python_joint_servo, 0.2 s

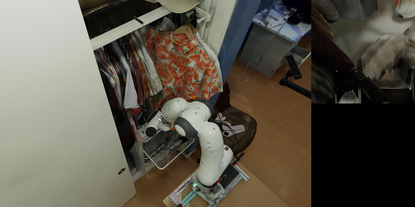R joints 9 23 -5 -131 -108 156 -26, 579 14 41, 55 -35 -76, -67 -72 -16, 60. Camera -71 483 1409, 45 -37 -81, -64 -77 0
arm.servo_j([0.152, 0.396, -0.081, -2.281, -1.885, 2.728, -0.451])
arm.gripper.move(0.060)

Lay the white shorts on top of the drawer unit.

arm.servo_j([0.134, 0.411, -0.075, -2.262, -1.924, 2.748, -0.417])
